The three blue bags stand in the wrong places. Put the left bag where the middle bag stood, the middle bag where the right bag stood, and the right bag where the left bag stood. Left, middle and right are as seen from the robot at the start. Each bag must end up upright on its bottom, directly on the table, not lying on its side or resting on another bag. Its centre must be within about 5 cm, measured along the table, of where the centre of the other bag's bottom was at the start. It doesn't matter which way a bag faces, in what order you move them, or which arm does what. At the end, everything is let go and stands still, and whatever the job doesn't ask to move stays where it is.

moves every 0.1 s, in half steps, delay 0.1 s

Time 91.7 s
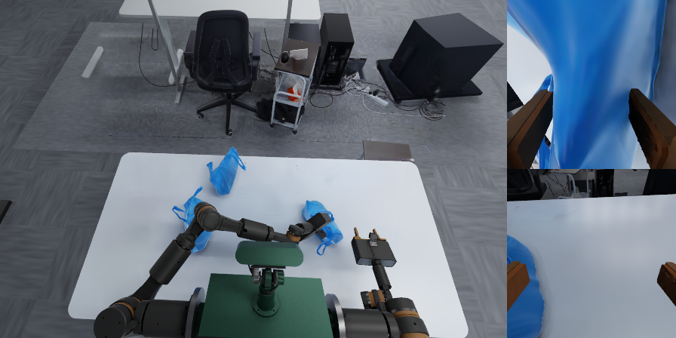C560 R627774332505537593600504493072e628789200 L583781339553579531432562461044e472698318

L500500500500500500510
hold
hold
hold
L493488495500500500511
L485476490500500500511
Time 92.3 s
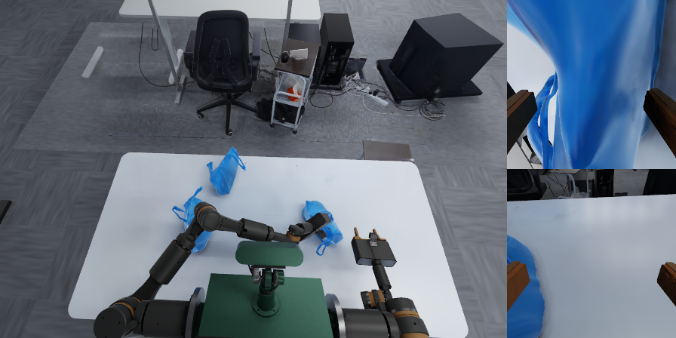C560 R627774332505537593600504493072e628789200 L583781339553579531432562460063e471697319

L465458490500500500505
L448444492
L423446518494488494500
L402452543490478490500
L393460559485464485500e400454535
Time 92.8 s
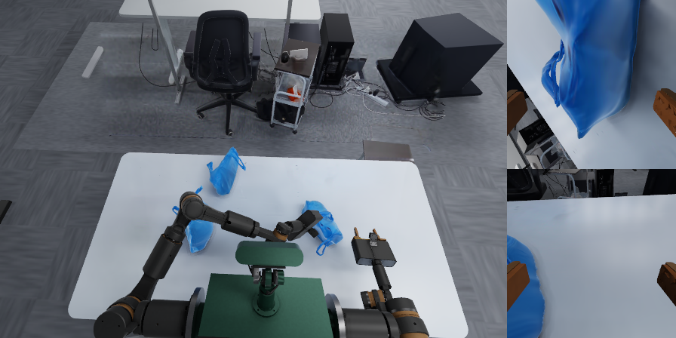C560 R627774332505537593600504493072e628789200 L569770339554578531437562454071e458688324

L392462569480448481500e399464528
L390468570479446479500
L394472573477444476500
L396474572476444477500
L394478573476444477500e406496511
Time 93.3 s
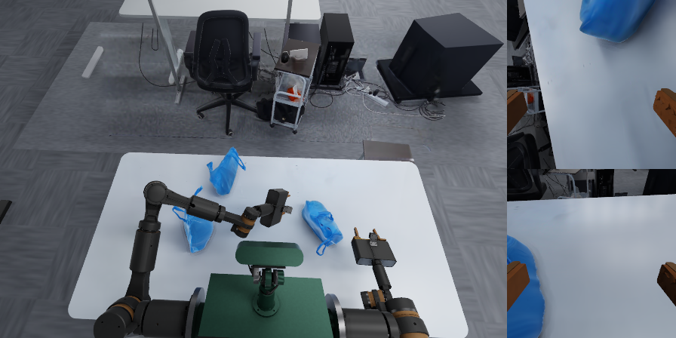C560 R627774332505537593600504493072e628789200 L543761356551575542475559424071e433682332

L397480573476444477500e412494503
L395480574477444479500
L397480571477444479500
L395480574477442479500
L397482573477444476500
